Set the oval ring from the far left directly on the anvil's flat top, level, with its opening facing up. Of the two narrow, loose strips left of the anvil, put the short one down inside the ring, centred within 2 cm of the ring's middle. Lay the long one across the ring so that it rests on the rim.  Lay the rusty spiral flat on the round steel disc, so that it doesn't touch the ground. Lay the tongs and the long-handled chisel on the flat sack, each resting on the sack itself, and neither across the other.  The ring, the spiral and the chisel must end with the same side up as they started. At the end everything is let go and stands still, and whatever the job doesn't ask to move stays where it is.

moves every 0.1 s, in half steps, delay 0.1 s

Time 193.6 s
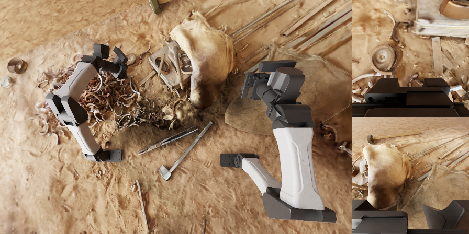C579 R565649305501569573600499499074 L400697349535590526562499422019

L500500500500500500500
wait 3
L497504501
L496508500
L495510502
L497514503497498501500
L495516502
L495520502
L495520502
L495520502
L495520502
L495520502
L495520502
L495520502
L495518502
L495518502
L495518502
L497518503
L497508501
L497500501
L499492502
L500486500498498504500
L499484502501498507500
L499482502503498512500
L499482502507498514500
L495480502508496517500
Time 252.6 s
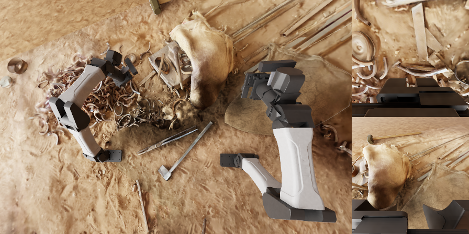C579 R565649305501569573600499499074 L399695333506599512551507414001

L498528504500498500505
L498530504502498501505
L499526502502498501505
L499522502502498501505
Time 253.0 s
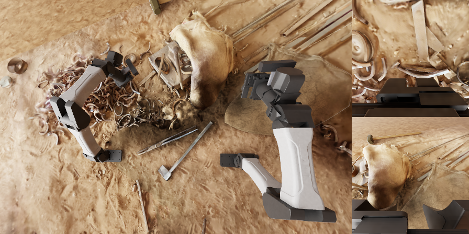C579 R565649305501569573600499499074 L399697333506599512551507414001

L499518502502498501505
L498516504502498501505
L497516501500498500505
L497516501500498500505
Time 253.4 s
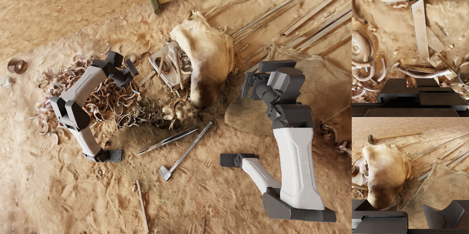C579 R565649305501569573600499499074 L399698333506599512551507414001

L498514499500498500505
L498512499500498500505
L497506501500500500505
L499500502502500501505
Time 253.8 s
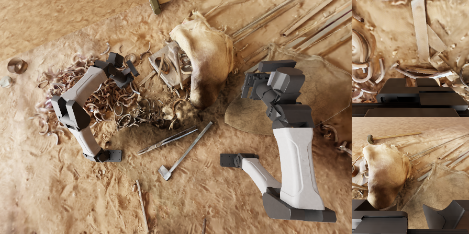C579 R565649305501569573600499499074 L399700333506599512551507414001

L499498502502498501505
L497498501500498500505
L498498499500500500505
L498498499500500500505
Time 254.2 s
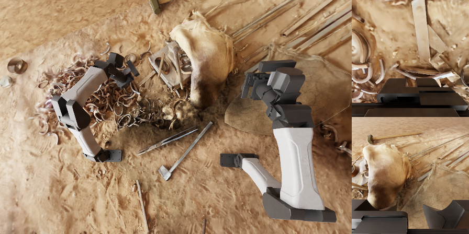C579 R565649305501569573600499499074 L399700333506599512551508414001

L498498499500500500505
L497500503500500500505
L496502505500500500505
L496502509500500500505
L496502514500500500505
L496500520500500500505
L494494526502500501505
L491490527503500499505
L487490525502500501505
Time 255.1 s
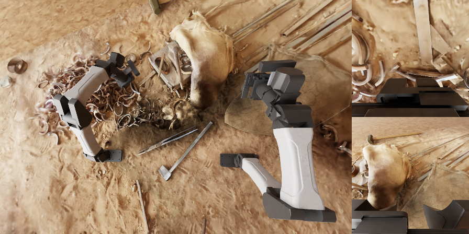C579 R565649305501569573600499499074 L399702334506599512551507414001

L484490522502502501505
L481490520502502501505
L480490517500502500505
L479490519500502500505
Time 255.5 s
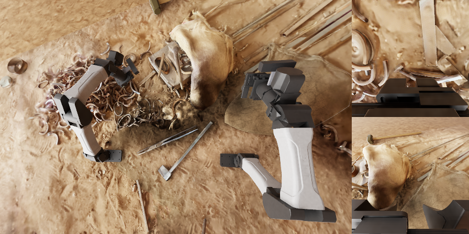C579 R565649305501569573600499499074 L398702336506599512552507415001

L483490521500504500505
L483490519499504502505
L486490518499504502505
L488490519499504502505
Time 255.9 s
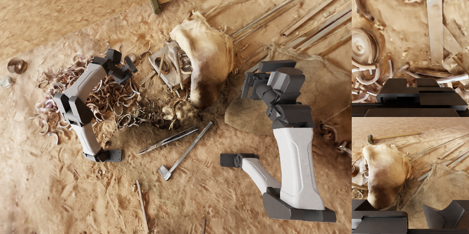C579 R565649305501569573600499499074 L396702339506599513552508415001

L486488518499504502505
L485488520500502500505
L486490513500502500505
L488490508499502502505
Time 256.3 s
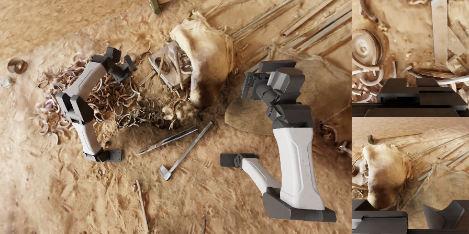C579 R565649305501569573600499499074 L395702342506599513552508415001

L492490503497504501505
L494490504497504501505
L494488504499504502505
L495488502500504500505
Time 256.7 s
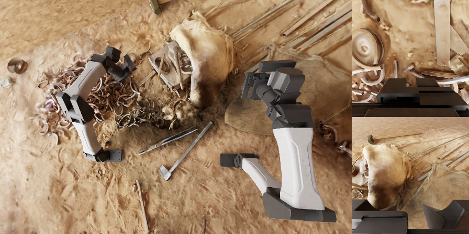C579 R565649305501569573600499499074 L394702342506599513552508415001

L495490502500502500505
L496492500500502500505
L497494501500500500505
L500496500500500500505
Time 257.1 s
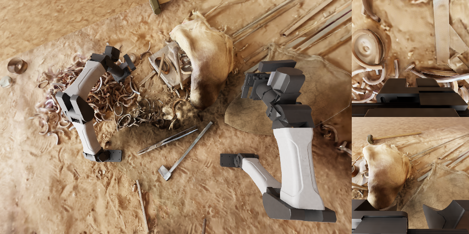C579 R565649305501569573600499499074 L394701342506599512551508414001

L502498501500500500505
L502500501500500500505
L502500501500500500505
L500502500500500500505
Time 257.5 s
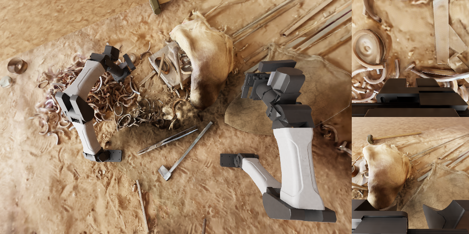C579 R565649305501569573600499499074 L394700342506599512551508414001

L500502500500500500505
L503492499500500500505
L503480499500500500505
L503470497500500500505
L503466497500500500505
L503466493498500499505
L502464490498500499505
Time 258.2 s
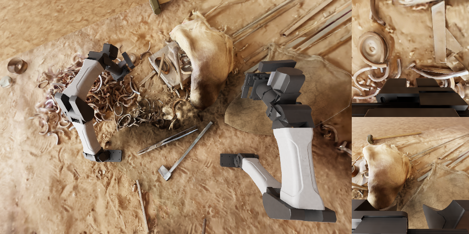C579 R565649305501569573600499499074 L394696343506599513551508414001

L503464488498500499505
L505462489498498499505
L507456490502498496505
L506452492504496495505
